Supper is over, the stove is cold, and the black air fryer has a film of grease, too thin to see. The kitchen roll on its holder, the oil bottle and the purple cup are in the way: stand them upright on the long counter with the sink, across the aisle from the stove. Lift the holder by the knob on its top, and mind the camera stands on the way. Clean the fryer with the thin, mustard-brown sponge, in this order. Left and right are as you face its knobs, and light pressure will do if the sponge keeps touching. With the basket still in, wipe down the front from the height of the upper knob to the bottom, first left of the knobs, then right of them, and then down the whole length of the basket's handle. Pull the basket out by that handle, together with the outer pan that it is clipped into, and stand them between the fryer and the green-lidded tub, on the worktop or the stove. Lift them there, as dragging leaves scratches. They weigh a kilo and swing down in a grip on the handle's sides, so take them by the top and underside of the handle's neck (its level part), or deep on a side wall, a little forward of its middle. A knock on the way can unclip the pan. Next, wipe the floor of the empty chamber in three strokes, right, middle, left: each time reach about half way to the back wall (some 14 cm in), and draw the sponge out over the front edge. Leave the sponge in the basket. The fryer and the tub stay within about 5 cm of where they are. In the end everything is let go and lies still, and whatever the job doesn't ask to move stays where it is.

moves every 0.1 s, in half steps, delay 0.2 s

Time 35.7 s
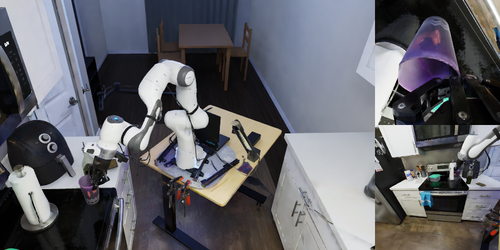C534 R395739473466590473578511438006e485643578

R635384531499464496495
R637388532498460498495
R637392532500458498495
R637396532500454500495
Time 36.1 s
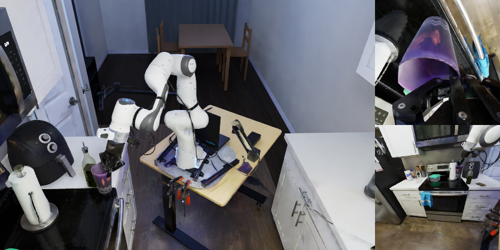C534 R413722477472590467587509451006e487642601

R637400532500452500495
R637404530500450500495
R639406528500450500495
R644408525500448498495
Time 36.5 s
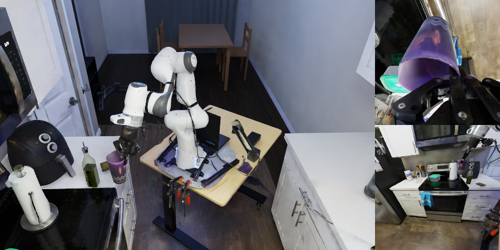C534 R433708481480590462595509471006e487646618

R648408521500448498495
R635418519501452496495
R619426517501458496495
R603432512501460496495
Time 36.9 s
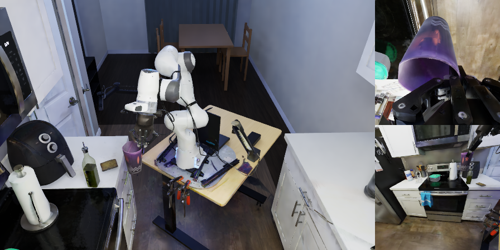C534 R453696485488590458599510494006e485652629

R578444506502470498495
R578446506502470498495
R584446507502468498495
R596442509503464496495
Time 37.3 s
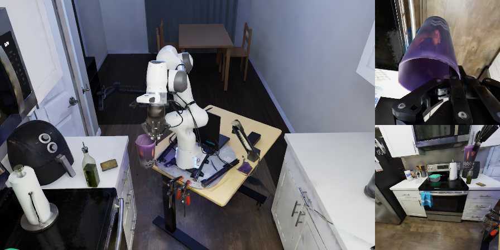C534 R466688488496590456599510511006e482656634

R582448507503468496495
R584448509503468496495
R587448512502464498495
R599446514502462498495
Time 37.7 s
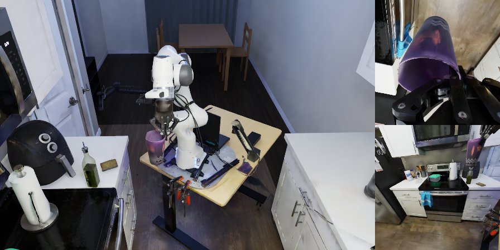C534 R477683489502590456596510524006e479657635

R583452511502468498495
R585452511503468496495
R591454514503464496495
R600452518503460496495
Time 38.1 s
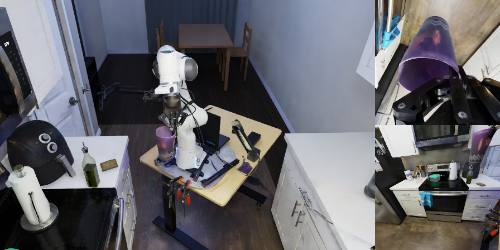C534 R488679492508590457592510538006e476658635

R608450521500456498495
R612452524500456498495
R608454523502456498495
R609456525502456498495
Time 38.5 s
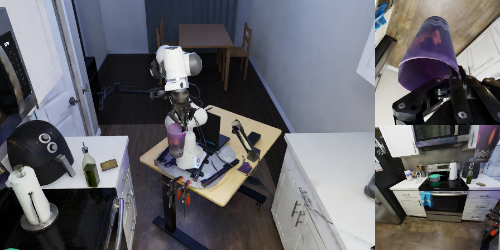C534 R499675495515590459584510553006e473658634

R609458525502454498495
R605460525502456498495
R607462525502454498495
R611464526502454498495
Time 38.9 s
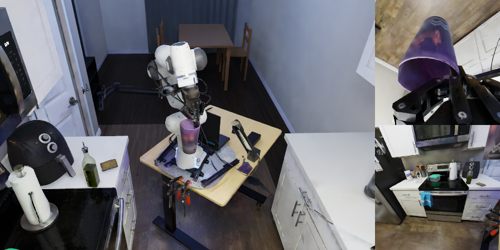C534 R513672499522590463572510568006e469659631

R606466523504456499495
R608466523504456499495
R612464524504454499495
R608466523504456499495
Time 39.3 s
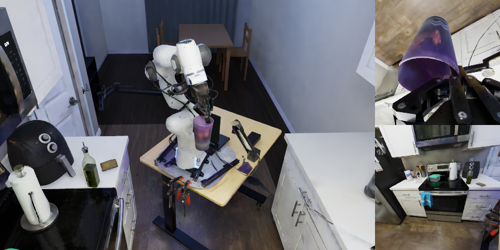C534 R525670504529590468558510581006e466658628

R609464525502456498495
R611464526502454498495
R607466525502456498495
R609466525504456501495
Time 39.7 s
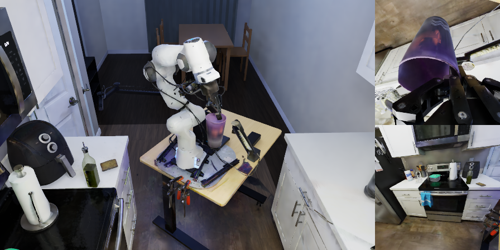C534 R538668508535590474541510591006e464656623

R609466525504456501495
R607466525504458501495
R586468518504466499495
R577470514504470499495
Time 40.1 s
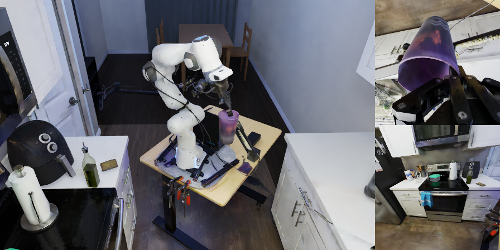C534 R550666512539590481523510597006e464654617

R567472513502472498495
R565472514502474498495
R563474514502476498495
R557474513504480499495
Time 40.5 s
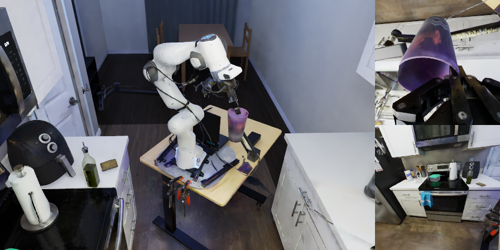C534 R558664514540590486512510599006e465651613

R553476510504482499495
R551476510504482499495
R551476510504482499495
R551478510504484499495
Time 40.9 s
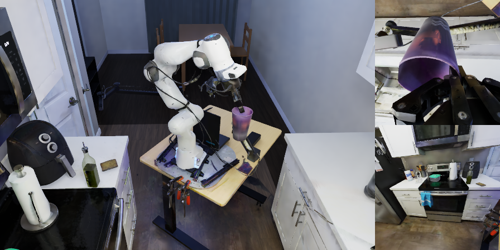C534 R562664515541591488505510599006e466650610

R547478509505484497495
R541480509503488496495
R535480508503490496495
R532480505503490496495
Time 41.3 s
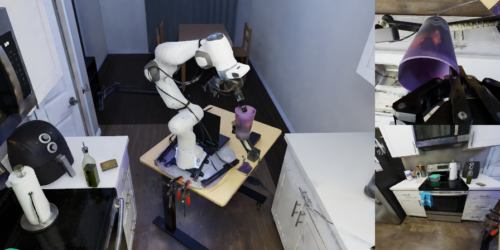C534 R565663516541591490501510599006e467649608

R532480505503490496495
R532480505503492496495
R526484504502494498495
R518490501
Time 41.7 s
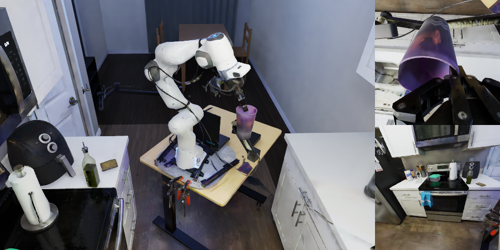C534 R565663516542590491500510599006e467649608

R509496497
hold
R496500497
R492502499
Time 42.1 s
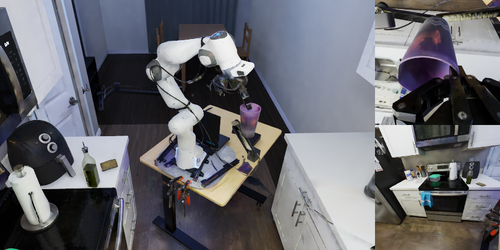C534 R570660517543590493496509600006e470648606

R492502501
R494502501
R497502504
R499502504
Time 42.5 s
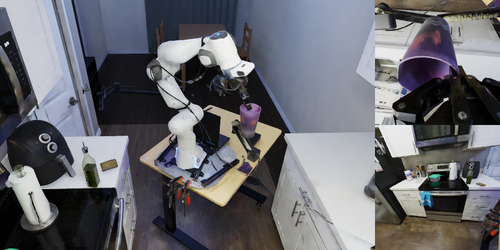C534 R569660516543590493497509600006e470647606

R499502504
R499502504
R498502502
R498504502
R500504502
R500504502
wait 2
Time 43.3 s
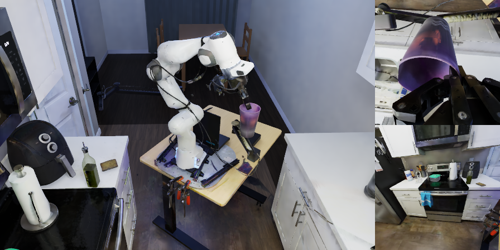C534 R569660517543590493497509600006e470647607

hold
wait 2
R522502514
R542504529
R564506544
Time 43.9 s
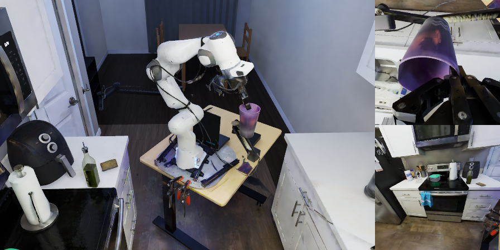C534 R569661517543590493497509600006e470648607

R577506551
R577506549
R580506547
R582506547
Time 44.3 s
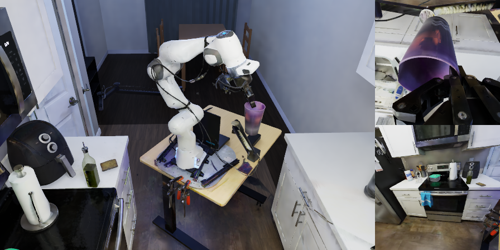C534 R577662524542591494495509599006e471647608

R586506548
R569504537
R571502538
R574502542
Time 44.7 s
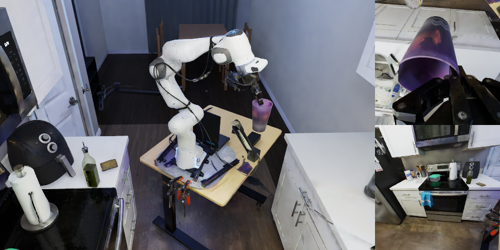C534 R587663532542591493496510599006e473647609

R585502550
R573500540
R574500542
R576500542
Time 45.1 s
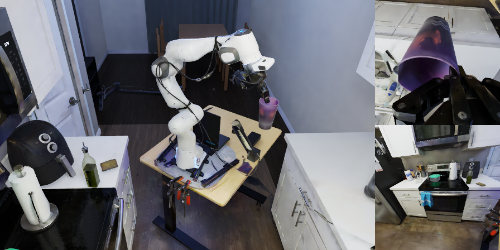C534 R596664539542591493496510599006e476646609

R585498550
R573496540
R576498542
R580500545
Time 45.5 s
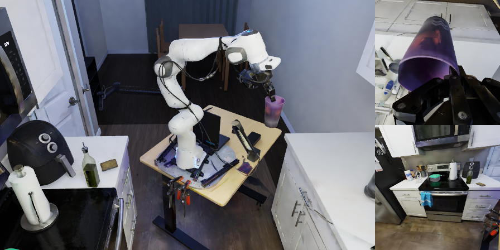C534 R604666545542591493496510599006e478645608

R589502552
R576498542
R576502544
R578506545
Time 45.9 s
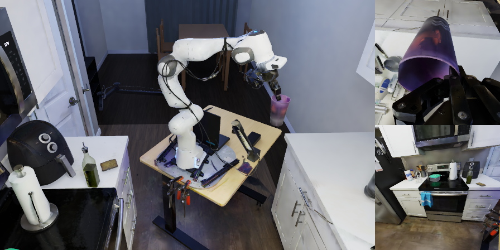C534 R614669553542591492496510599006e482644607

R585512550
R572508542
R574514542
R576516542
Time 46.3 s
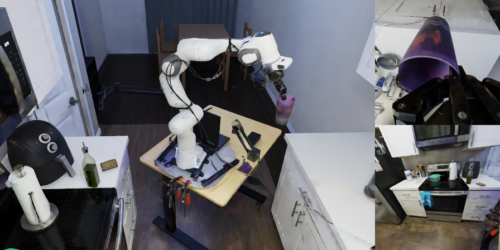C534 R623672560542591493496509600006e486643606

R581522549
R569516539
R569522537
R569526537
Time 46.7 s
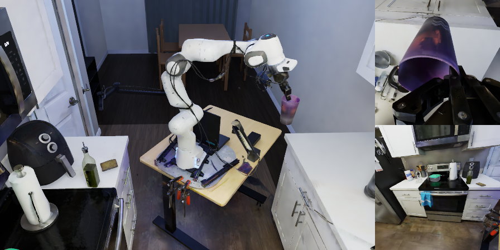C534 R631676566542590494496508600006e490642604

R576532542
R565524535
R565528537
R567532537
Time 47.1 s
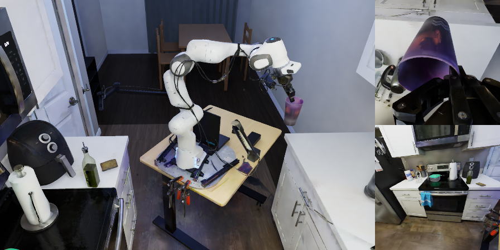C534 R640683573542591495496507600006e495641602

R572540544
R563530536
R565534539
R567536539
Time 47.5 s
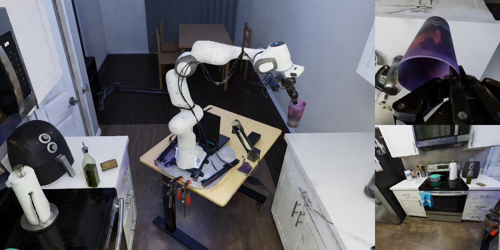C534 R646689578542591494497508600006e500641600

R574542544
R563532538
R566536541
R570536543
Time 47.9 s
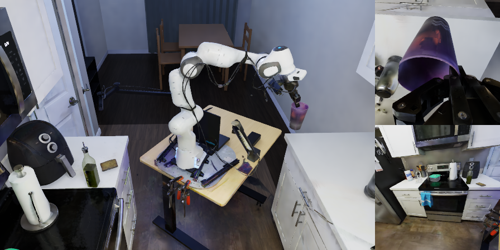C534 R654698584542591494497508600006e506641597

R575542548
R566532543
R570536543
R572538544
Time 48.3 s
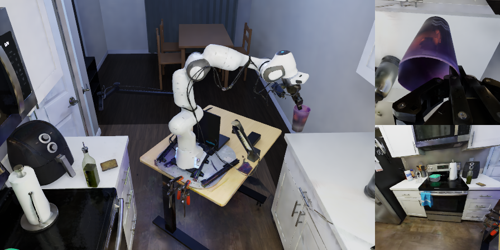C534 R661705590541591493497509600006e513642593

R579544551
R568536545
R571540548
R573542548
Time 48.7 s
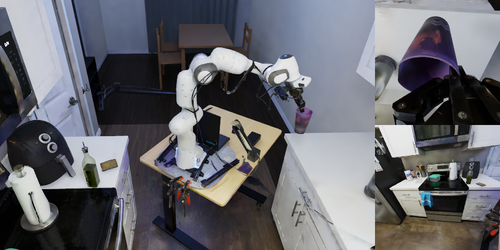C534 R667712595541591493497509600006e521643589

R579548553
R570538545
R572544544
R573550540
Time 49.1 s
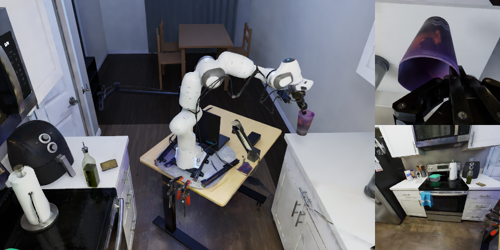C534 R674720601541591493497509600006e530647585

R579558541
R568548533
R566556531
R567562527
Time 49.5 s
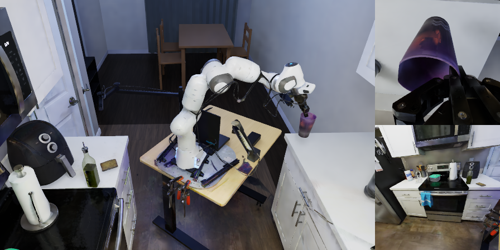C534 R681728607541591494496508600006e539651582

R567570525
R567580523
R566588518
R558574515
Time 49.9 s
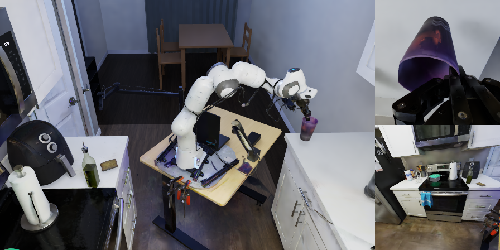C534 R687737610541591495497507600006e547656581

R555572513
R551568510497500495495
R545560509495500495495
R539556510495500495495
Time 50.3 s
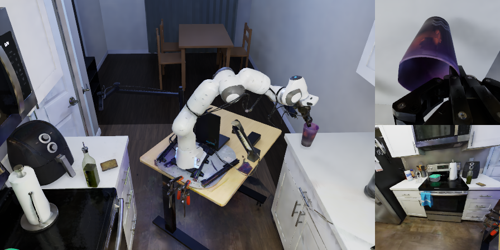C534 R692749611540591496497506600006e554663580

R533548509495500495495
R527544510495500495495
R525538508493500495495
R523534508493500495495
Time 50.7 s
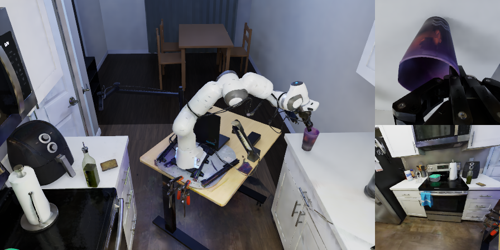C534 R694757611540591496496506600006e558667580

R521528509493500495495
R521524509493500495495
R519516509493500493495
R519512507495502495495
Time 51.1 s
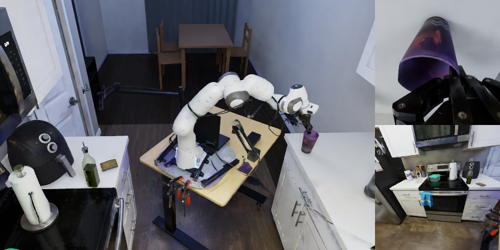C534 R695762611540592496496506600006e560669580

R517512509495500495540
R515512508495500495540
R515512508495500495540
R515510508495500495530
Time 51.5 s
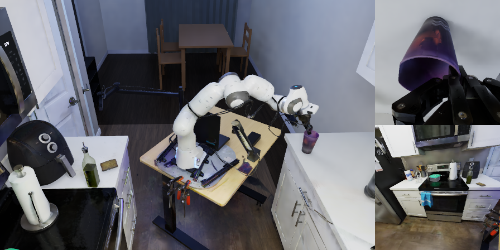C534 R695763611541591496497506600013e561669580

R513508508494500497520
R511504506496500497511
R508500501
R505498497
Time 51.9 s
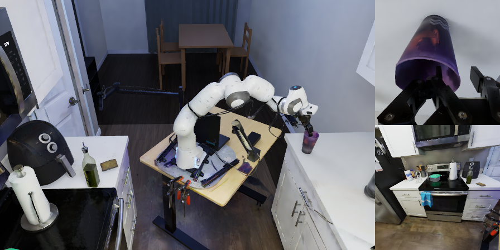C534 R696764612542591494497508600048e561670581

R501498496
hold
hold
hold
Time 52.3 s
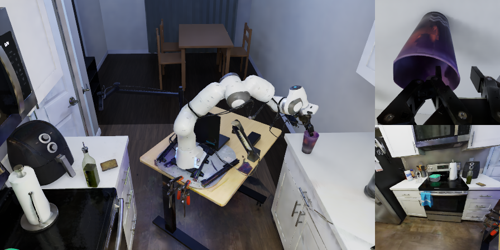C534 R697764612543590494497509600049e562671582

hold
R488482502
R479464503
R467436505
R452412507
R443392505499500504540
R431384501501502508540
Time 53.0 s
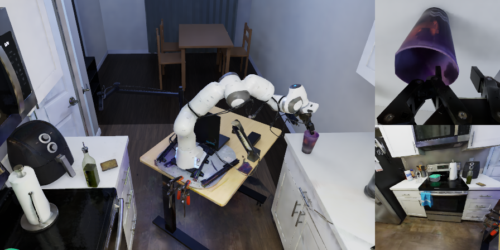C534 R698760613545589493497509600049e561669582

R431376499501500508536
R434374498501498508526
R442412497498496510516
R450454496498496510506
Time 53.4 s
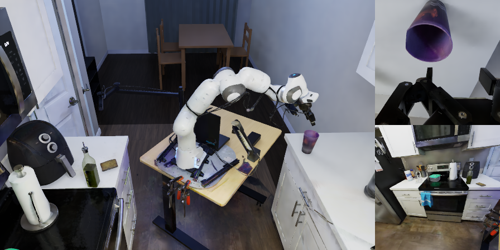C534 R695742614546589493499508600077e554662583

R460490500500496510500
R465510501500496510500
R468514499503496509500
R470510499503496509500
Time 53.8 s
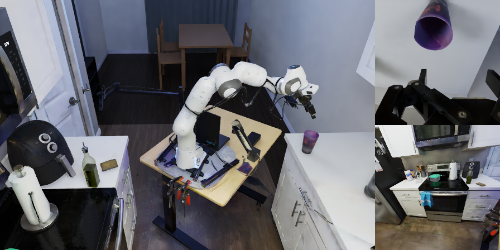C534 R692732613546589492499510600088e549658584

R476502500501496506500
R482496499
R488494500
R494496501
